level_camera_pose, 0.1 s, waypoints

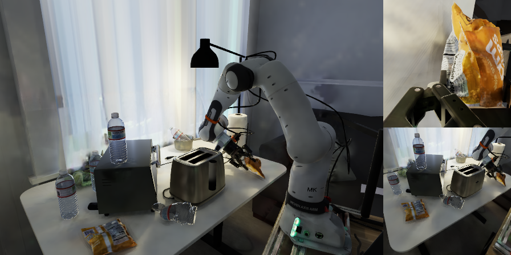R 317 505 1102, 72 56 -42, 49 -83 -27, 60. Camera 567, 0 26 97, 100 0 0
R579626525572556458549417473060

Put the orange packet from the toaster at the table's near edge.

R580628527572558461550418472060
